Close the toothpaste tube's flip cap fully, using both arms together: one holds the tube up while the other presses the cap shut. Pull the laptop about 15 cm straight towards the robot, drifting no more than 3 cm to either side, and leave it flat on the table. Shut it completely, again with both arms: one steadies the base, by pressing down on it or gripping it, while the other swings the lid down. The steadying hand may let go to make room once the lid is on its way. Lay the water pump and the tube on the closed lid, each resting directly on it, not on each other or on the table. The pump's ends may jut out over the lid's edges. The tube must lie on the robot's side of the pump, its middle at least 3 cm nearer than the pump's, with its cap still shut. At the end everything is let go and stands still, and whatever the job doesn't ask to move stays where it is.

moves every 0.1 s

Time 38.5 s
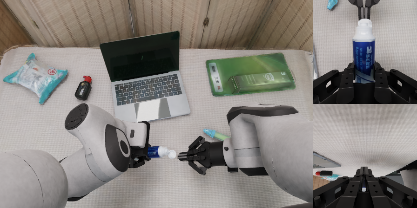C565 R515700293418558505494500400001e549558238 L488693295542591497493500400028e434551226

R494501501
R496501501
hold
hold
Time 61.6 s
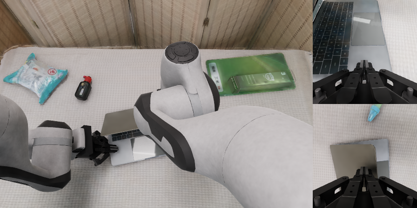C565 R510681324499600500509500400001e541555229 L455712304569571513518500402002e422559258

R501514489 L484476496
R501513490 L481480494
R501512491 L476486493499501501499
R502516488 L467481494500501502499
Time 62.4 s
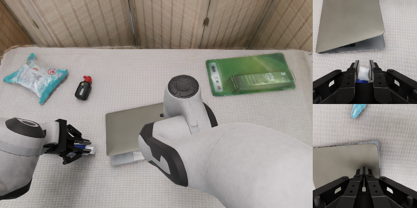C565 R512698313500600500509500400001e538557231 L433700302553584508512503401025e428552235

R501527492 L482496501498505518540
R501528493 L482496501498505518540
R500517497 L489497500498503510533
R500514499 L489498500499503510524
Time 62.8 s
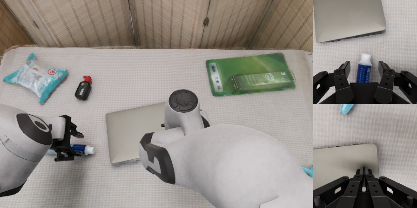C565 R512707310500600500509500400001e533559236 L427698303536593504505503400058e432551230

R499513500 L484498500499504513516
R500513500 L487497501499503512508
R500511501 L491497500498503510500
R498504502 L487498500499503510500
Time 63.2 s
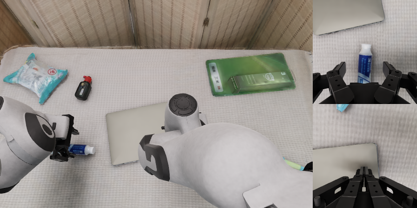C565 R512712309500600500509500400001e531561239 L423698304521598502499502400070e434551228

R499505501 L486497501499502512500
R500505501 L493498499499501507500
R500504501 L494499499499501506500
R499503502 L492499500499502506500
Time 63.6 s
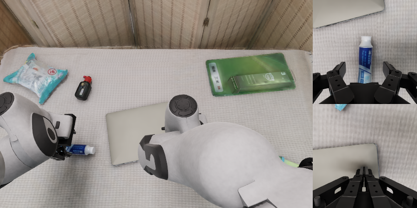C565 R512713309500600500509500400001e530562240 L419697305511599501496501400070e436551227

R499504501 L490498501499502508500
R499505501 L491498500499502508500
R500504501 L491497501500502508500
R500503502 L494499500500501505500
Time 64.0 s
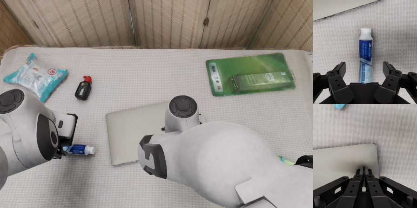C565 R512714309500600500509500400001e530562240 L416696305501600500492500400070e437552227

R500503502 L497499499
R500503502 L499500498
R500503502
R500503502
R500503502
R500503502
R500503502
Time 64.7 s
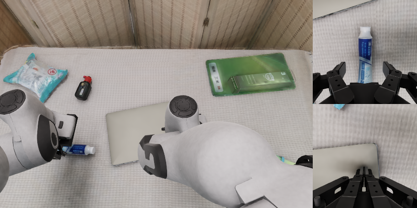C565 R512714309499600500509500400001e530562240 L416696305500600500493500400070e437552228

R500503502
R500503502
R503488502 L499514500
R507474503 L498529499
R508470502 L498532499
R515474499499502499540 L498529501
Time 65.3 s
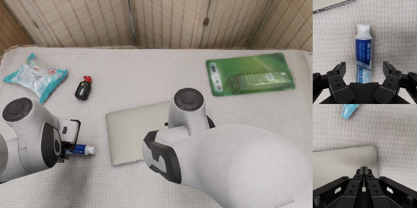C565 R515705310499600500508500400003e536558234 L415706304500600500493500400070e429553239

R522480498500503498540 L499526502
R520484499500503499540 L501523502
R524488497500504501540 L500519502
R530497496499505500540 L497511502
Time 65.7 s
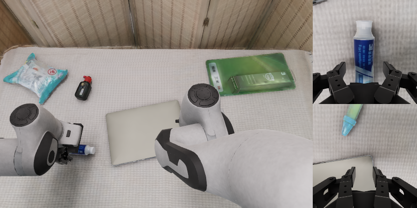C565 R524700309500600500502500400038e543555229 L415714304500600500493500400070e419556249

R529500497500505499532 L501510501
R527497497501505500522 L502507501500499499460
R528497497500506500513 L499502501500499500460
R528499496500504500500 L499500501500500500460
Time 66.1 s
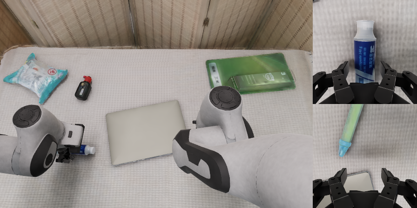C565 R537699307500600500494500400065e547554227 L415716304500600500493500400054e417557252

R530498498500504500500 L500500500500500500460
R529498497500506500500 L500500500500500500460
R528498497500505500500 L500500500500500500460
R529497497500505500500 L500500500500500500468
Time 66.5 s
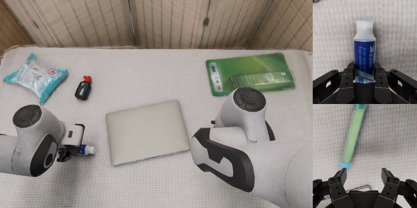C565 R548699306500600500487500401065e552553225 L415716305500600500493500400029e417557252

R528498496500505500500 L500501499499500500472
R528499497500505500500 L500501499500500500472
R529498497500505500500 L500488499500500500472
R530498497500505500500 L500475499
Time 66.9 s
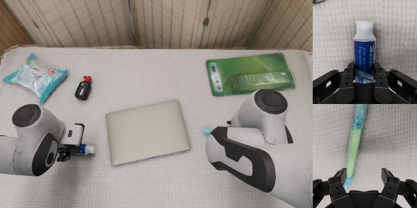C565 R560698304500600500479500402065e555553223 L415714305500600500494500400028e419556249

R528499496500504500500 L499473499
R529498496500505500500 L508474500499498501490
R529497497500506500500 L516476502500495499490
R528498497500505500500 L514479503500496500490
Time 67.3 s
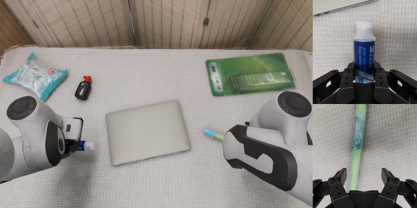C565 R572698302500600500471500404065e558553222 L419703305500600500498500400028e434552237

R529498497500504500500 L521485502500494500490
R525498498500505500500 L525493502499491500490
R527498498499505500500 L529494504500491500490
R517499499 L516494503501495501490
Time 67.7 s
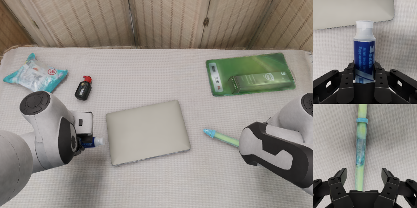C565 R583697301500600500465500406065e559553222 L429700306500600500509500400028e440552230

R511500500500501500500 L510496501500496500490
R511500500500502500500 L510497501500495500490
R515500499 L514497502500496500490
R514499499500502500500 L513496503501497501490
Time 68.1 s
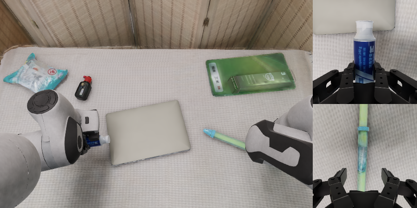C565 R587697300500600500462500407065e560553222 L433699306500600500514500401028e441552229

R509500500 L508497501500497500490
R508500500500502500500 L507497501500497500490
R508500500 L508497502500497500490
R508499501 L508497502
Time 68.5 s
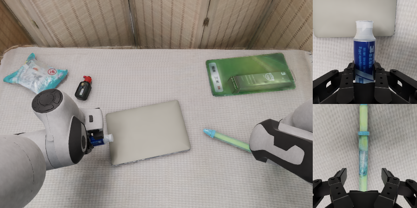C565 R590697300500600500460500408065e560553222 L436699306500600500518500402028e442552228

R508500500500501500500 L507498501500498501490
R506500501 L504498501
R503500501 L501499501
hold
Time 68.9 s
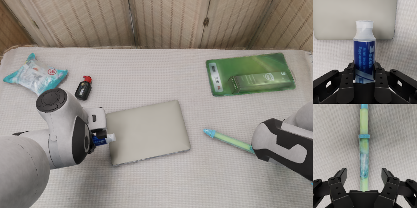C565 R592697300500600500460500409065e560553223 L438698306500600500520500402028e443552227

hold
hold
hold
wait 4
R500511500500500500493 L515500502
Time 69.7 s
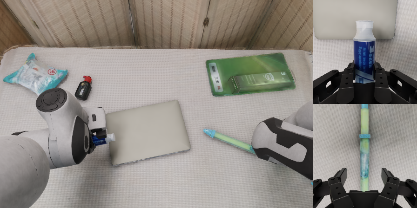C565 R592697300500600500460500409064e560554225 L438698306499600500520500402028e443553227

R500523500500500500493 L530501503
R500531500500500500495 L541502504
R499520501 L525502502
R499514503 L521502503
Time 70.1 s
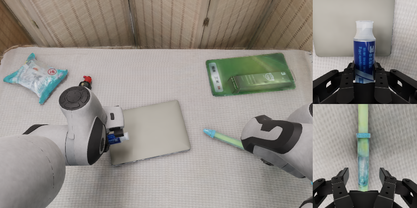C565 R591707300500600499460499409057e555557237 L450698307499600500520500402028e444553228

R501515502 L527502504
R502525499 L540503505
R501518501 L526502503
R500509502 L521502503
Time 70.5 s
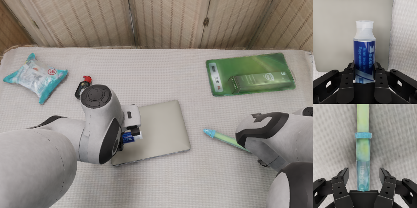C565 R591714300500600499460499409057e553561245 L462699308499600500520500402028e444553232

R501505502 L526502504
R501510499 L540502505
R501508500 L526502503
R500502502500500499460 L521503503
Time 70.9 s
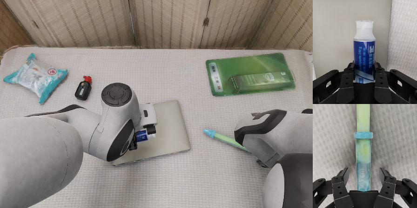C565 R591717300500600500460499409055e554563247 L473699310499600500520500402028e441553238

R500498501500500500460 L527503503
R501498500500500500460 L541502505
R501499499500500500460 L526501504
R501499500501500499467 L517512502
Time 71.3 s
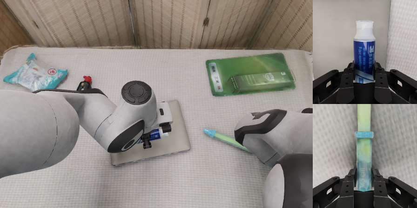C565 R592717300500600500460500409024e554562247 L485700311499600500520500402028e433556250

R500499500500500499476 L520522501
R500499499500500500476 L521520500
R499500500500500500476 L508518503
R501500500 L496517504
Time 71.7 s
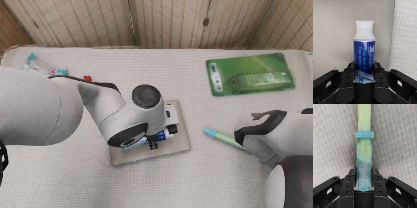C565 R592717300500600500460500409024e554562245 L489707312499600500520500402028e430560262

R500485500 L501519498
R500470500 L505514497
R498469499 L502504502
R496471499499496501490 L502502500
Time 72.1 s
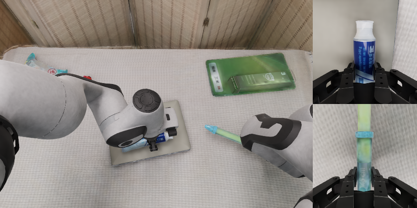C565 R591707300500600501461500408024e555557235 L489712312499600500520500402028e430563266

R495473500499492499490 L502502498
R493474503500493500490 L501502499
R491482501500489500490 L501502499500500499534
R490492501499484499490 L502502498500500499534
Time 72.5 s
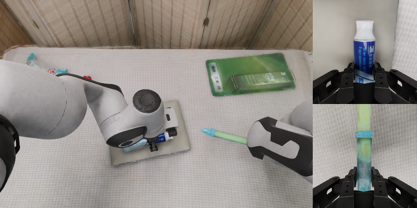C565 R588698301500600500476500403024e559554224 L490712312499600500520500402032e431563266

R484493505499482499490 L501502498500500499534
R482492506500481501490 L500501499500500500526
R493495503500489500490 L500485500500500500518
L500470500500500500510
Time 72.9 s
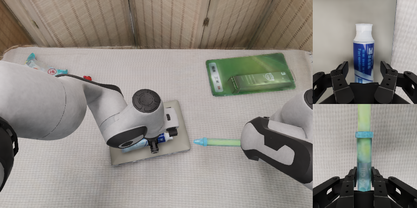C565 R583696303500600500496500400024e559553222 L490709312500600500520500402062e431562264

L498459499
L497476497
L491482496
L484482499
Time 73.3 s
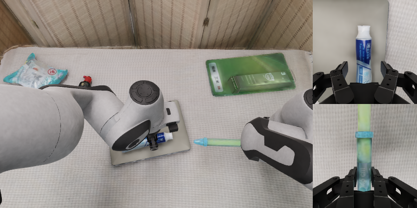C565 R583696303500600500496500400024e559553222 L488698312500600500520500402062e435556248

L482482500
L487482495
L482486495
L465487500
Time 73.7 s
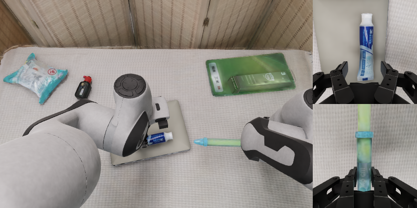C565 R583696303500600500496500400024e559553222 L480691312499600501520501402062e447554229

L462492498
L479497497
L479494499
L474493498
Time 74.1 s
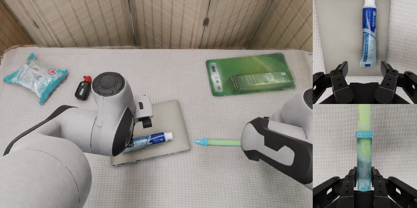C565 R583696303500600500496500400024e559553222 L469689311499600500520500402062e449554222

L462491498
L477495498
L482495498
L475494498
